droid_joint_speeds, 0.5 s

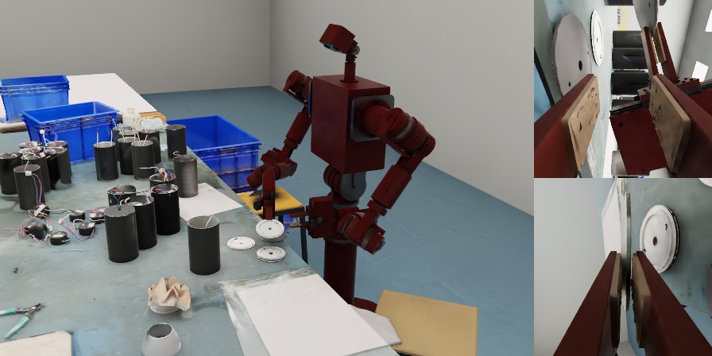R joints 124 -98 -131 -71 60 40 45, 369 164 84, 32 90 -29, -9 -27 -96, 5. L joints 52 87 51 -100 48 130 152, 272 144 52, 100 -6 0, 0 1 100, 29. Camera 948 1740 843, -32 -88 -34, -94 34 0

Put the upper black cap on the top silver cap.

[0.16, -0.08, -0.04, 0.10, -0.13, 0.11, 0.20, 1.00, 0.05, 0.00, 0.00, 0.12, -0.03, -0.04, -0.09, 0.62]
